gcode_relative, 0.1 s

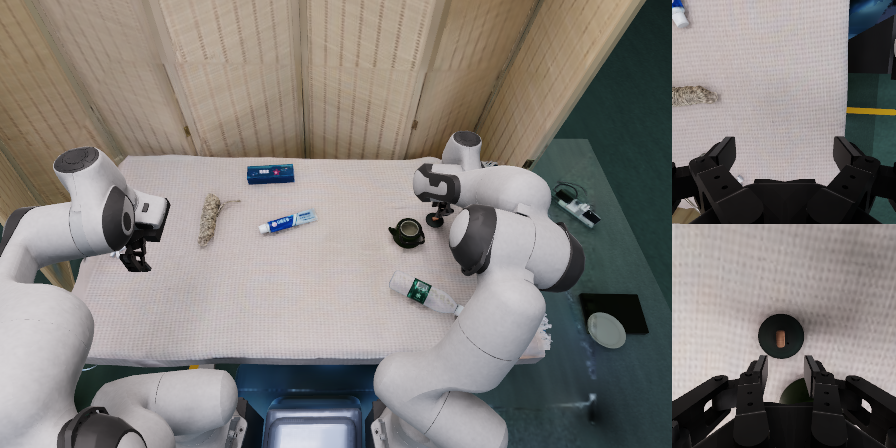R 629 -391 97, 4 -1 -100, -99 -16 -4, 33. L 332 371 325, 3 0 -100, -100 2 -3, 85. Camera -123 -46 1156, 54 -1 -84, 1 -100 2

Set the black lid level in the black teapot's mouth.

T1 G91 G1 X0.6 Y-1.8 Z-2.2 A-0.1 B0.2 C0.4 S33.7
